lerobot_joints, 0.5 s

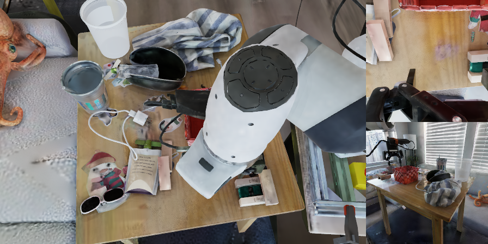R joints -93 22 129 -134 -22 119 -46, 400 245 91, 3 -2 -100, -100 -9 -3, 88. Camera 452 415 660, 3 -45 -89, -100 -5 -1
{"j1.pos": -93.0, "j2.pos": 22.3, "j3.pos": 129.3, "j4.pos": -133.6, "j5.pos": -21.7, "j6.pos": 118.6, "j7.pos": -45.5, "grip.pos": 100}

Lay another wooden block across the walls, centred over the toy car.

{"j1.pos": -94.7, "j2.pos": 6.4, "j3.pos": 128.9, "j4.pos": -125.0, "j5.pos": -19.1, "j6.pos": 119.7, "j7.pos": -8.7, "grip.pos": 100}
